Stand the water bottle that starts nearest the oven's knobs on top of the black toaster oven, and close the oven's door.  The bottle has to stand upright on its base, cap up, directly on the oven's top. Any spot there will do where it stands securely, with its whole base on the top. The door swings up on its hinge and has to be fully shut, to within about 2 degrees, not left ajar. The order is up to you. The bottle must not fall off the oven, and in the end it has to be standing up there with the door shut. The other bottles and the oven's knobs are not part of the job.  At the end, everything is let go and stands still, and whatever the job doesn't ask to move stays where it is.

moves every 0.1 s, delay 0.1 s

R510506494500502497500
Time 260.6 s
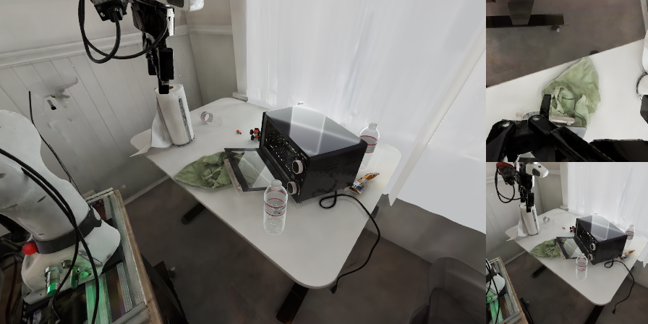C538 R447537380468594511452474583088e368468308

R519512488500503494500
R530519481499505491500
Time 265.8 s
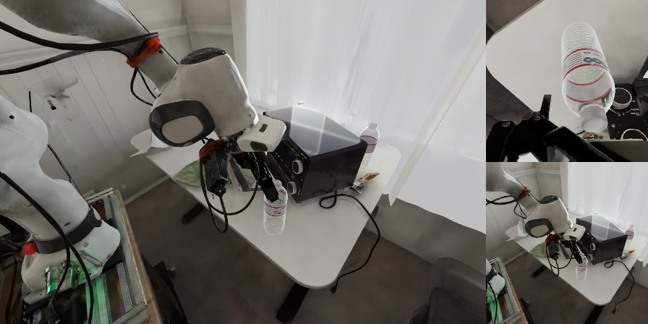C538 R513601348530595508475499597088e409466330

R511523502
R509516503
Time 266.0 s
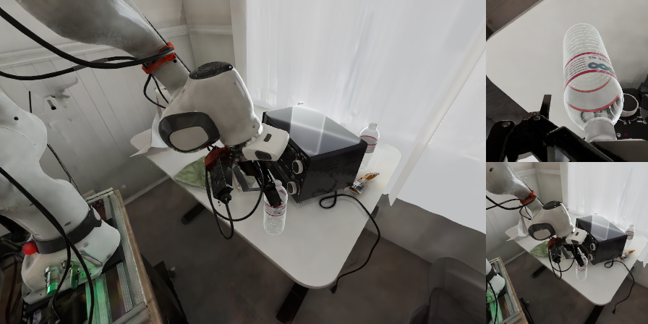C538 R515604347530595508475500597088e413467332

R506511503
R505507503
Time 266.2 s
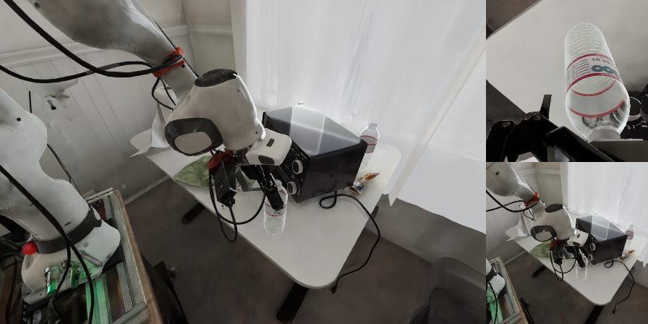C538 R516607347530595507475500597088e416468334

R503505502
R502503501
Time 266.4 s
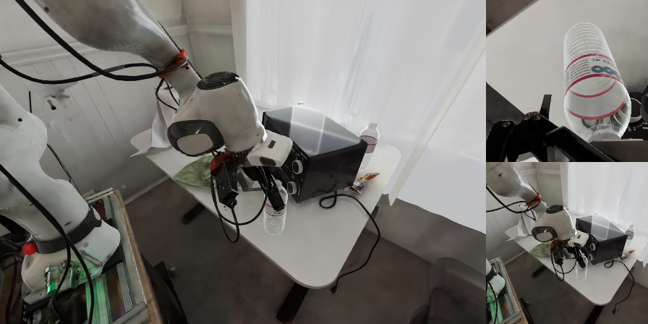C538 R516608348530595507475500597088e418469335

R501502500501500500460
R501501500501500500460
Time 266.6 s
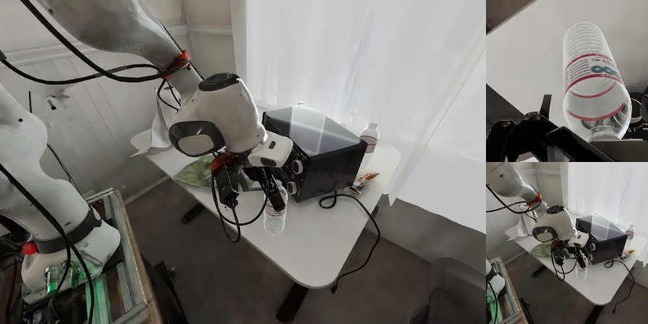C538 R516609348530595507475500597087e418469335

R501500500500500500460
R501499500500500500460
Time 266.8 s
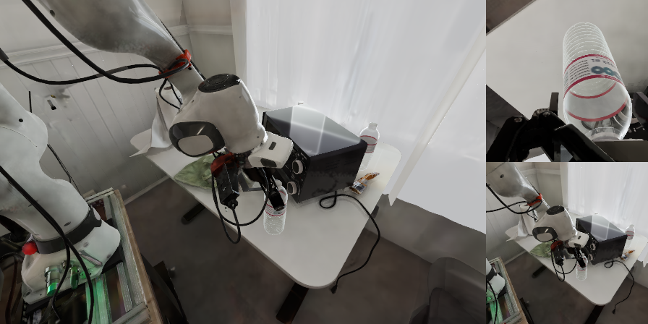C538 R517609348530595508475500597066e418469335

R500500500500500500460
R499500500500500500460
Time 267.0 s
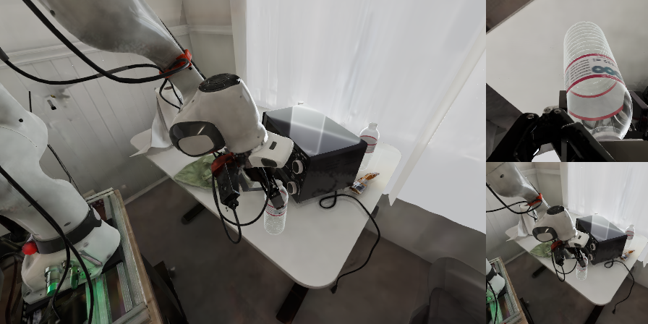C538 R517609348530595508475500597060e418469335

R499500500500500500460
R499500500500500500460
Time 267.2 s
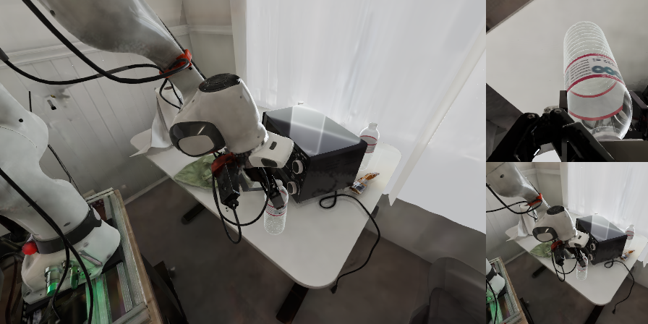C538 R517609348530595508475500597060e418469335

hold
hold
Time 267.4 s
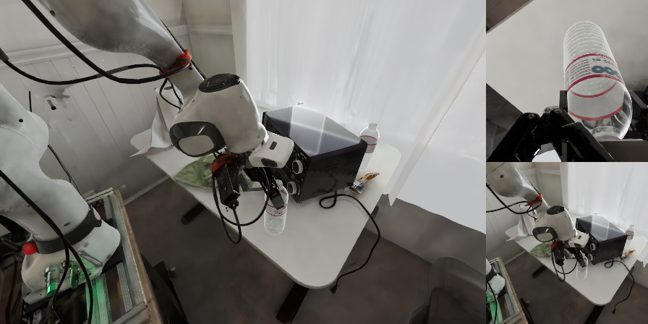C538 R517609348530595508475500597060e419469335

hold
hold
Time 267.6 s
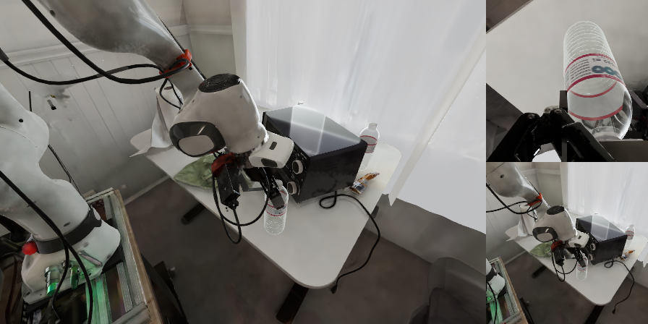C538 R517609348530595508475500597060e419469335

R499490500
R499479500
R500466502
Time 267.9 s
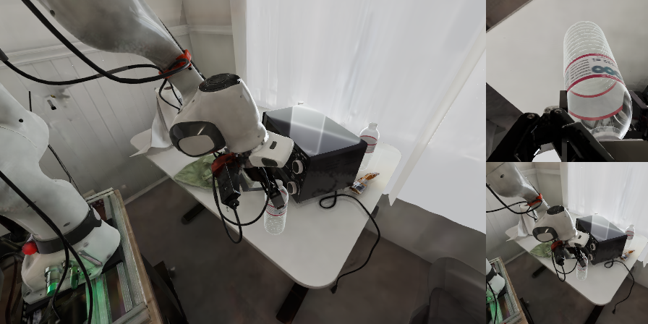C538 R517608348530595507474501597059e418469335

R501454504
R503445509
